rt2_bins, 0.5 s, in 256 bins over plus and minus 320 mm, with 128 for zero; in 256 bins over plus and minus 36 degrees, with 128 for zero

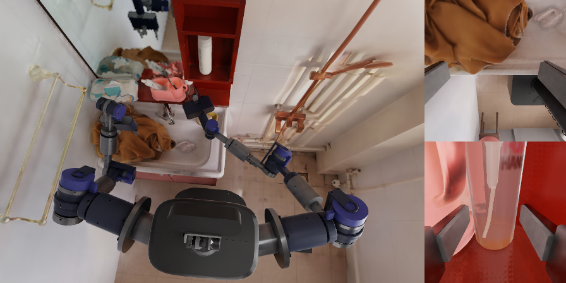R 689 161 32, 88 45 -14, 45 -89 0, 51. L 402 468 23, -2 -1 -100, 1 -100 1, 90. Camera -16 -10 1198, 33 2 -94, 9 -100 1

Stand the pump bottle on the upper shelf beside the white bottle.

0 130 129 128 128 128 128 112 128 128 128 128 128 128 1
